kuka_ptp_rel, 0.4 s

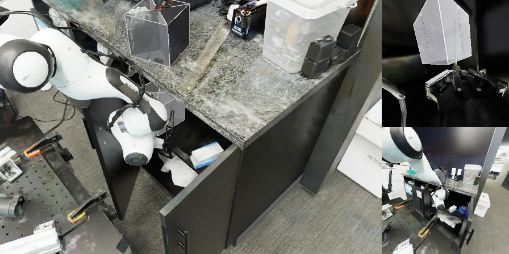R joints 17 85 -14 -74 142 109 -148, 727 232 180, 63 75 -18, -74 66 15, 7. Camera 261 -601 1028, 43 53 -73, 78 -62 0

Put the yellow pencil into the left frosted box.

PTP_REL {A1 -0.20, A2 -2.94, A3 -0.67, A4 -5.68, A5 -0.48, A6 -2.63, A7 -1.03}
GRIP(34.8)
